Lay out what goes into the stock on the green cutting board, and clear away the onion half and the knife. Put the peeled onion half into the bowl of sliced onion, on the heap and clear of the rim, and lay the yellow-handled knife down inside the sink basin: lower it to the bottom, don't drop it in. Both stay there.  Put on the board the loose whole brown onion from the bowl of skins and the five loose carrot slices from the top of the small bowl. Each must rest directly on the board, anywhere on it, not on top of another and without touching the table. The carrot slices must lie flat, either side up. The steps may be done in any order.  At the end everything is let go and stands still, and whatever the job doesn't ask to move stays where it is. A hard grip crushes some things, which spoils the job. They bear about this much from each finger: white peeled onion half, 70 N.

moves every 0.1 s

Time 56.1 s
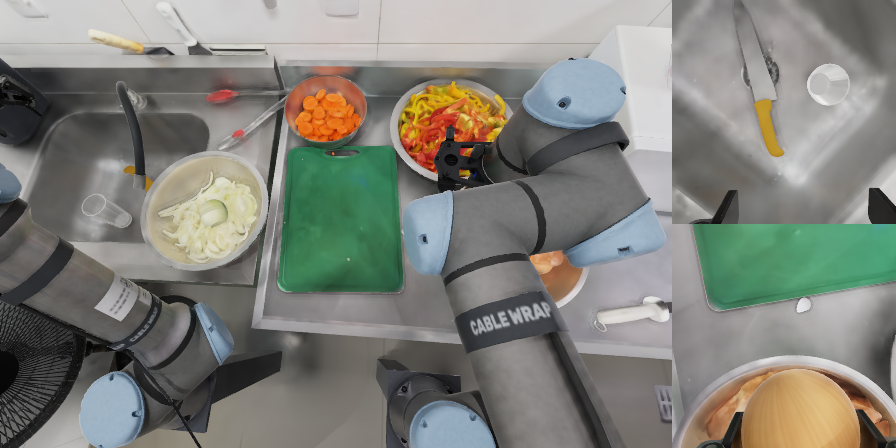C571 R556646306500600500516500599074 L302657371500600500421500438088

R502501501
R502501501
R501501501
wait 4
R494506502500497500490
R478522508500490500490
R454545513500480500490
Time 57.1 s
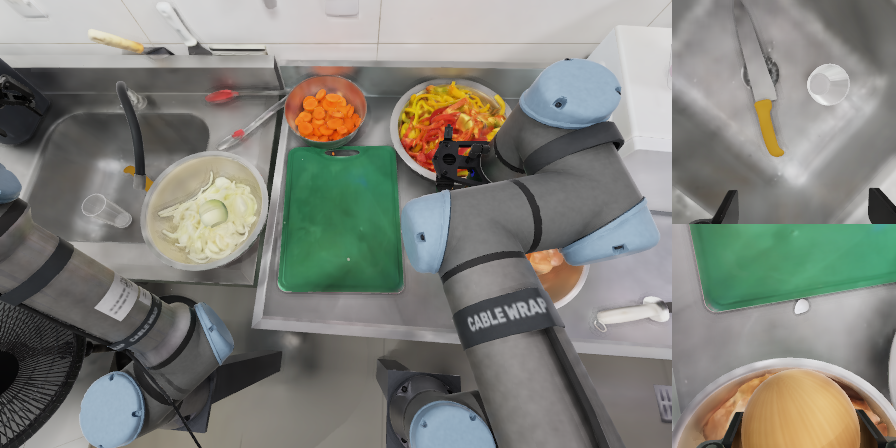C571 R554648307500600500514500599074 L302657371500600500421500438088

R428571513500469500490
R406592508500459500490
R421577503500466500490
R414584492500461499490
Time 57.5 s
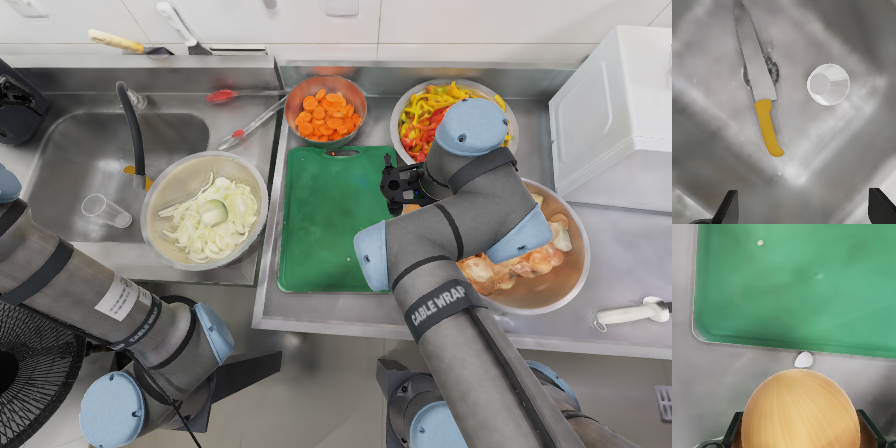C571 R535666310499600500486500599074 L302657371500600500421500438088

R413586479500459499490
R414588469500457499490
R423581463500459500490
R441564466500467500490
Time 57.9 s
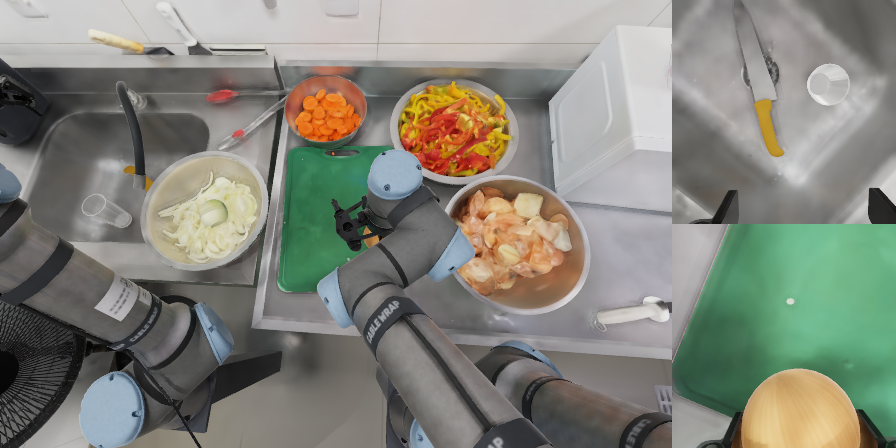C571 R517684305500600500458500591074 L302657371500600500421500438088

R462543474500478500490
R478525483500487500490
R489513490500493500490
R495507494500496500490
